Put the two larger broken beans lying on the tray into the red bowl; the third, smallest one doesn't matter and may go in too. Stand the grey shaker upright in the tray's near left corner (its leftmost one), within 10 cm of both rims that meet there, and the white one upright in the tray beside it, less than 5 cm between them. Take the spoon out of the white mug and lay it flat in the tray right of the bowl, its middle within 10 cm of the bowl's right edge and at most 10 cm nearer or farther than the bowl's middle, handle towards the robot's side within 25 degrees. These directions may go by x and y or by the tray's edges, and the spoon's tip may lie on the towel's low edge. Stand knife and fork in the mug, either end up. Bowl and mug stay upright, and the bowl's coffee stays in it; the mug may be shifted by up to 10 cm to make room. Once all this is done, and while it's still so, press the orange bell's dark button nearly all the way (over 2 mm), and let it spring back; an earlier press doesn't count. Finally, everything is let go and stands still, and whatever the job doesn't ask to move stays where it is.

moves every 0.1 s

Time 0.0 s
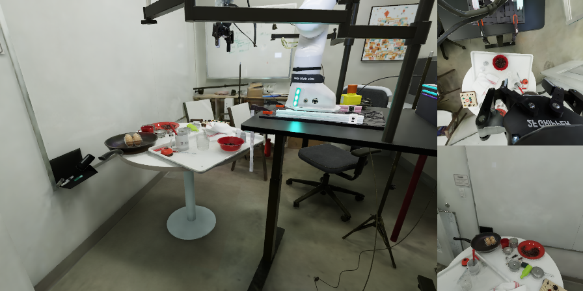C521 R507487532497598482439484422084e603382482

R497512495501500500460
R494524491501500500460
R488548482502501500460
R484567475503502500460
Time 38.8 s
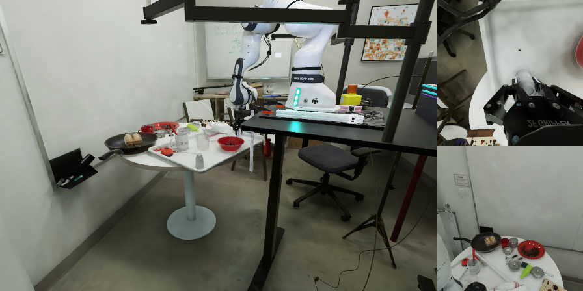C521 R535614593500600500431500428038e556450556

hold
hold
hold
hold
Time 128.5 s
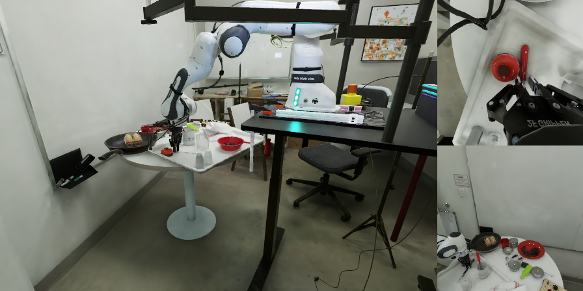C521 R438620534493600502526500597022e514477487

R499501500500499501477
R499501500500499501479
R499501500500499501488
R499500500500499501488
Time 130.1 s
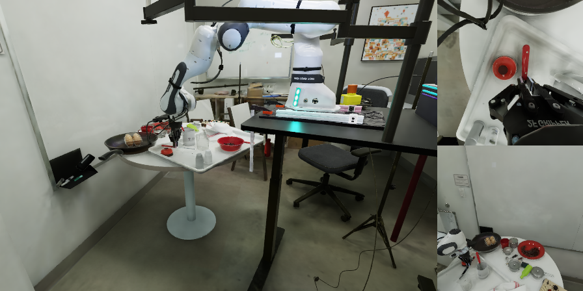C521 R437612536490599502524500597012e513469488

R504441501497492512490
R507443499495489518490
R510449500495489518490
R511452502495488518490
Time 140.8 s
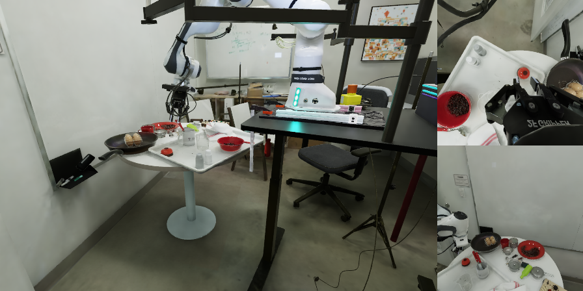C521 R440576525485595471402491519032e522433505

R452572493533479487500
R459568499526483491500
R464561501521486493500
R472548501512491496500
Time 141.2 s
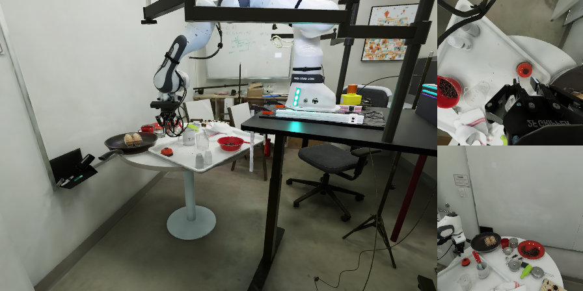C521 R432591524499600497400499502032e514450490

R477536500506494498500
R481526498502496500500
R484519497
R486514494
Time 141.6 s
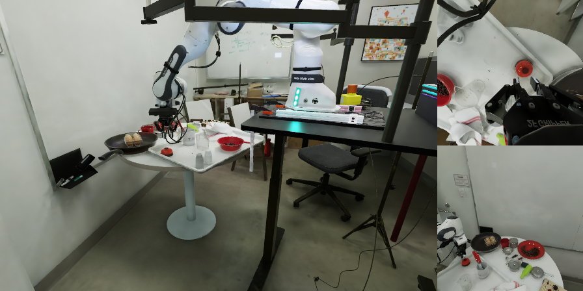C521 R430597526500600501400501499032e513458489

R488511492
R489510491
R490510491
R490509492
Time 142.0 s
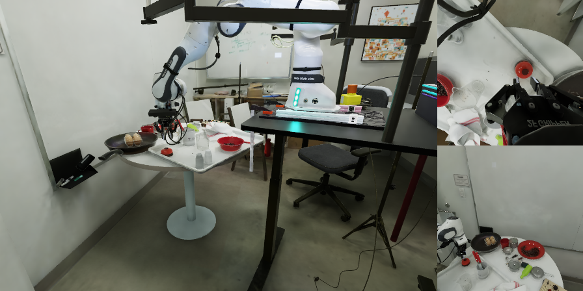C521 R430599525501600500400501499032e513461489

R490505494
R491501495
R493498496
R496497497
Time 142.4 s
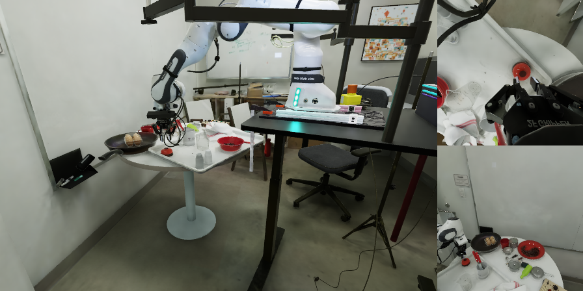C521 R427600524500600501400500497032e513463489

R499497499
R501498500
R502499500
R502499500
R502499500
R502499500
R502499500
R502498499
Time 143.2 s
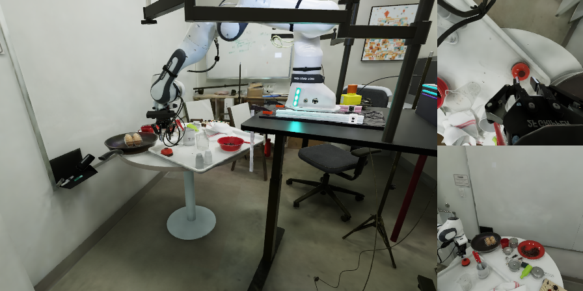C521 R427600524500600500400500498032e513463490

R502498499
R502498499
R502498500
R502498500
R502498500
R501498500
R501498500
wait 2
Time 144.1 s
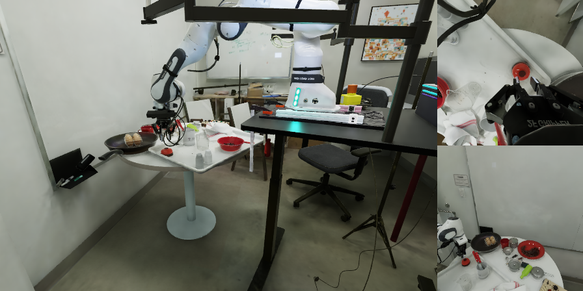C521 R427600524500600500400500498032e513463490

hold
hold
hold
hold
R499503499500500500468
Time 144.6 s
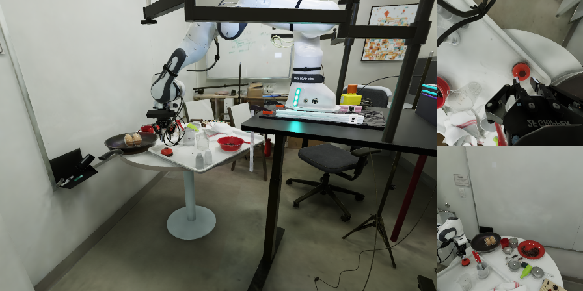C521 R427600524500600500400500498031e513463489

R499506499500500500468
R499508499501500500470
R499511499501500500480
R498513500501500500489
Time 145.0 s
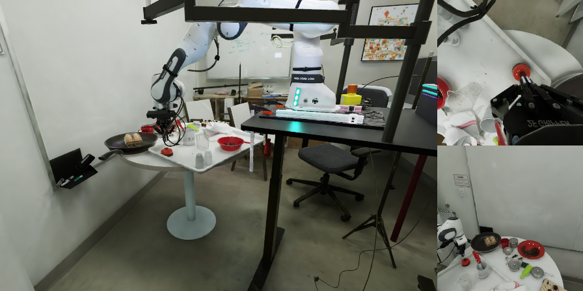C521 R428600523501600499400501498001e513463489

R498514500
R497516501
R496517501
R494516502
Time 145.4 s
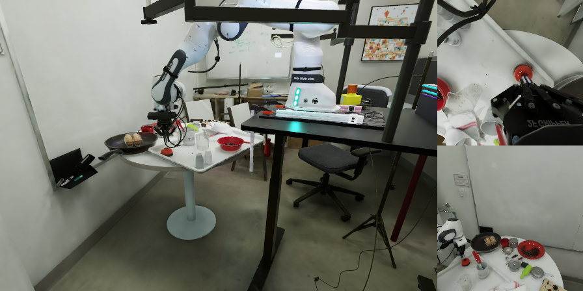C521 R429602523502600499400502498000e513464489

R493517502
R491518502
R491516503
R491517503
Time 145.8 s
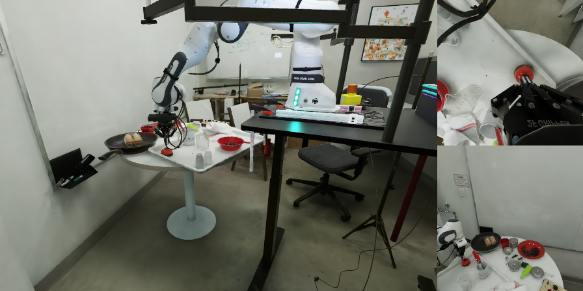C521 R429604522502600499400502497000e513466489

R491518503
R491518504
R491518504
R491518504
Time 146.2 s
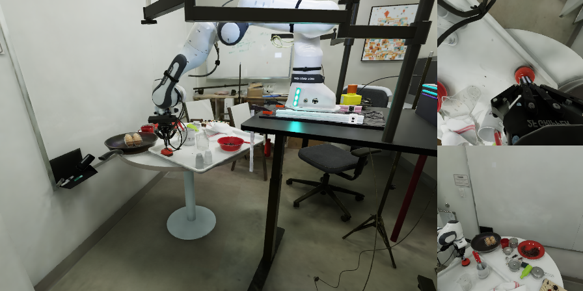C521 R429606522502600500400502496000e513468489

R491517504
R491517504
R491517504
R491517504
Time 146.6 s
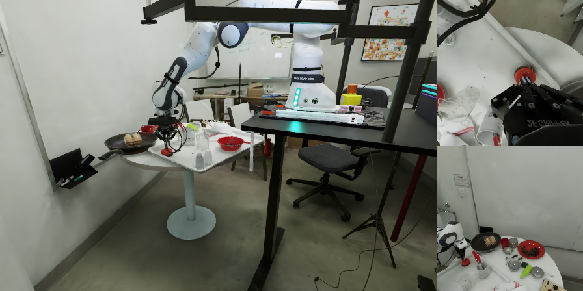C521 R429608522502600500400502497000e513470490

R491517504
R491518503
R492518503
R492518503e504523511
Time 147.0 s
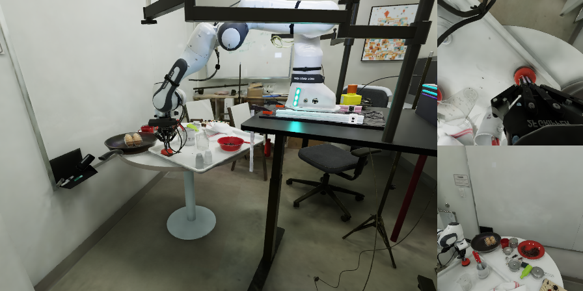C521 R429610523502600500400502497000e514472490

R493518503e504523511
R494520502
R495523502
R496525502
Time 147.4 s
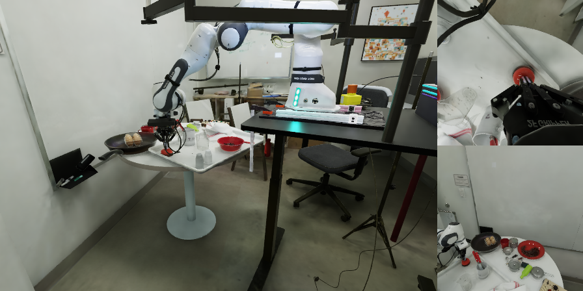C521 R428610523501600500400501496000e514473492

R497527502
R498529501
R500500500500500500500
R500500500
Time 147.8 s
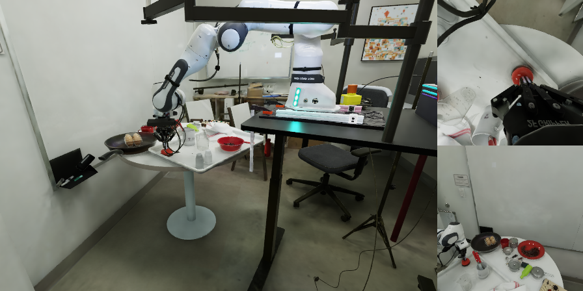C521 R427610523501600500400501497000e514473492

hold
hold
R502497500
R502492500
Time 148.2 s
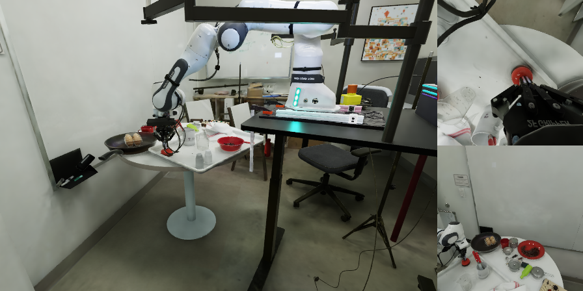C521 R427610523501600500400501497000e514473492

R502485500
R502480499
R502483499
R503489498
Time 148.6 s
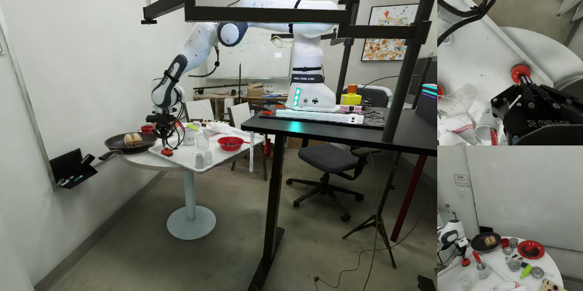C521 R426605523501600500400501497000e513469492

R503495498
R504500499
R503501499
R502501500
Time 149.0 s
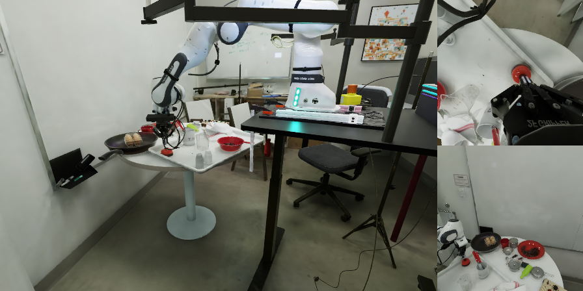C521 R427604523501600500400501497000e513467492

hold
hold
hold
hold
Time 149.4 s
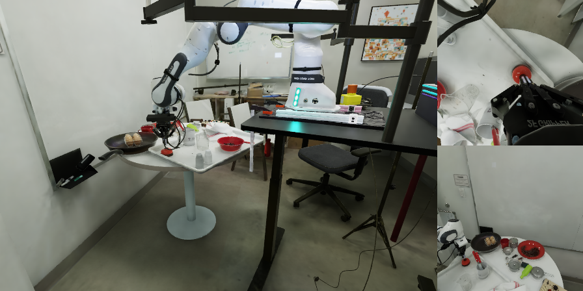C521 R427604523501600500400501496000e513467492

hold
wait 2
R500488501500500500540
R501475502500500500540
R505462502500498500540
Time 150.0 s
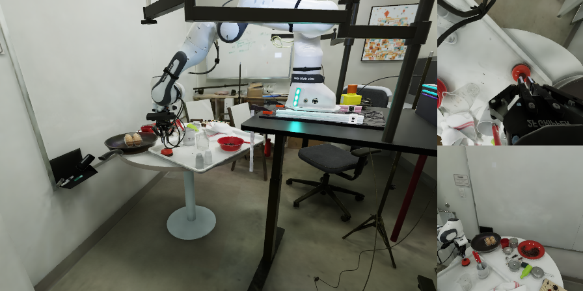C521 R427601523501600500400501496016e513464491

R509454502500497500540
R517449504498486498540
R525447505496475497540
R535446509495465495540
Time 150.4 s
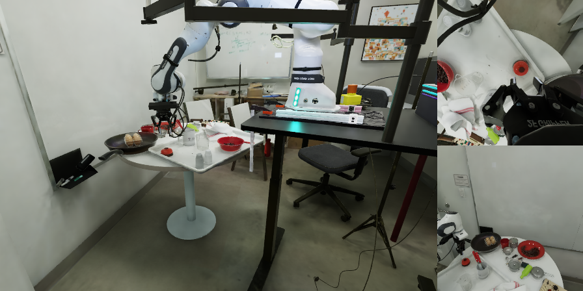C521 R429588525501600500402501480051e514451491

R542444510493460494538
R546443510492457493529
R547441510491456493520
R547440509491455493511
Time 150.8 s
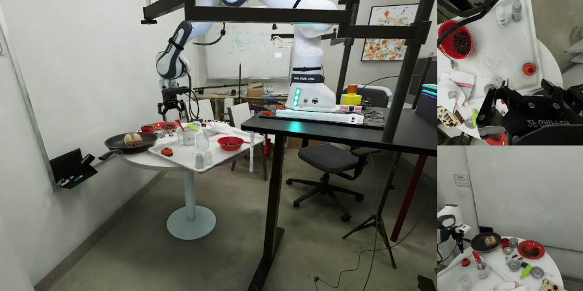C521 R441573530509600497421505440083e519434495

R546440509491455494500
R542444509492458495500
R538448509492461495500
R531458507494468496500
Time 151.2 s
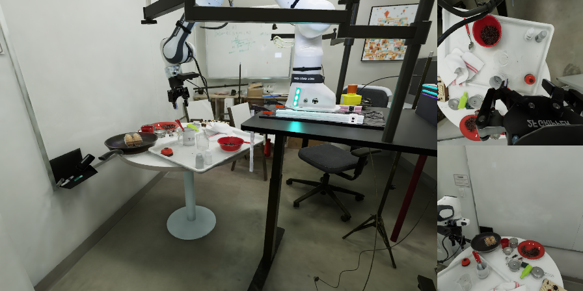C521 R453557533516599495454503411084e527420499

R524466507495475497500
R517476505497482498500
R511482505497487498500
R507487505498491499500
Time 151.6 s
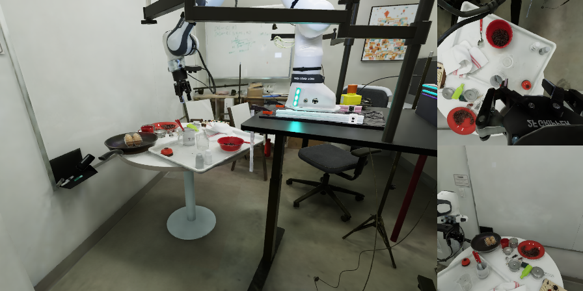C521 R459550534519598496473501404084e532413500

R503490506499494499500
R501493506499497500500
R499494506
R497495506
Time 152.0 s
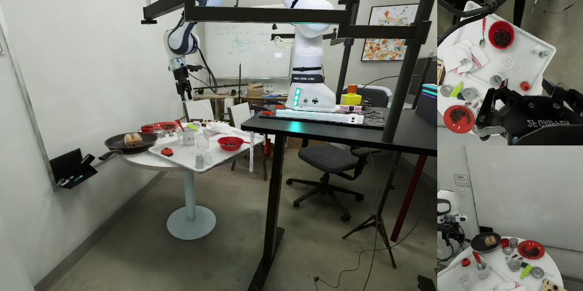C521 R460549534520598496477500403084e533412500

R496495506
R496495506
R496496506
R496496505
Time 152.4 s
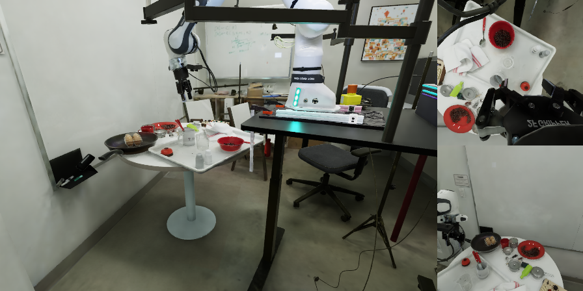C521 R460549534520598495477500403084e533412500

R496497504
R496498502
R496500501
R497501500
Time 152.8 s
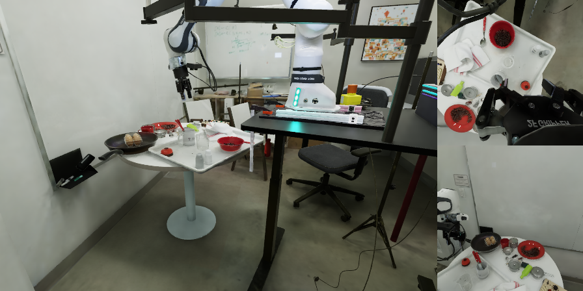C521 R459547535519598495477500403084e534411501

R498502500
R499503500
R499503501
R499503501
R499503501
R499503501
R499503501
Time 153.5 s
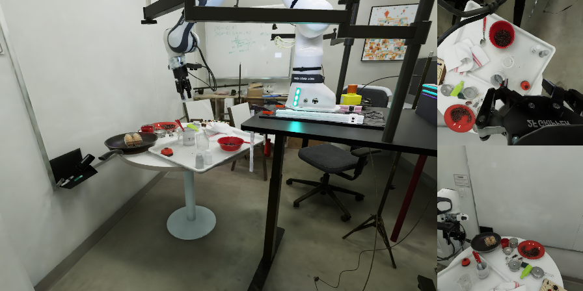C521 R459548535520598495477500403084e533412501

R499502501
hold
hold
hold
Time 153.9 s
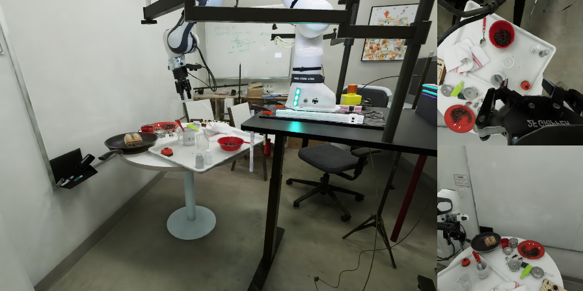C521 R459548535520598495476500403084e533412501

hold
hold
hold
hold
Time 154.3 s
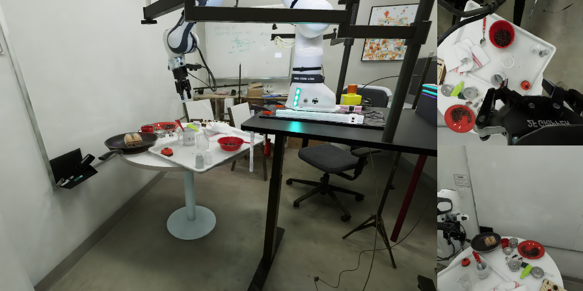C521 R459548535520598495476500403084e533412501

hold
hold
hold
hold
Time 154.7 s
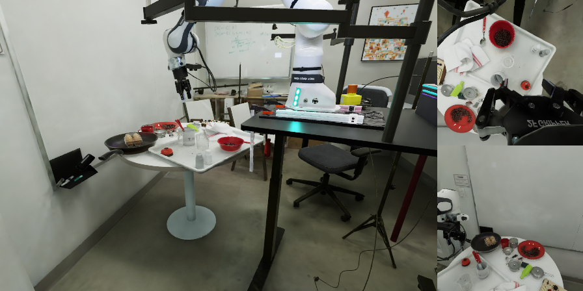C521 R459548535520598495476500403084e533412501

hold
hold
hold
hold
